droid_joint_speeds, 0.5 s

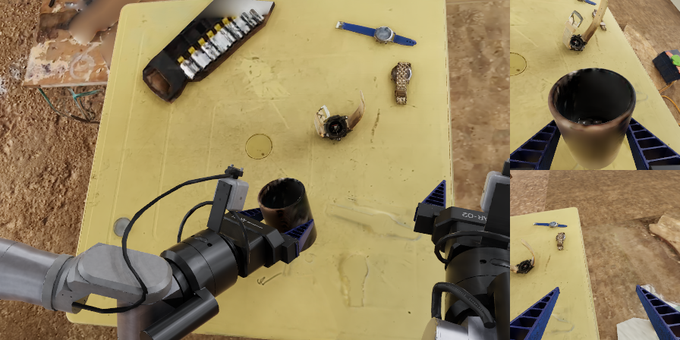R joints 2 -8 2 -120 -14 56 -95, 440 -203 166, 80 16 -57, 18 -98 -2, 103. L joints -22 40 -73 -113 -27 56 -16, 329 47 80, 73 -30 -61, -6 -93 37, 75. Camera 209 -135 857, 20 32 -93, 40 -89 -22

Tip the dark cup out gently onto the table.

[0.00, 0.00, 0.00, 0.00, 0.00, 0.00, 0.00, 0.00, 0.02, 0.12, 0.09, -0.18, 0.31, 0.12, -0.03, 0.44]
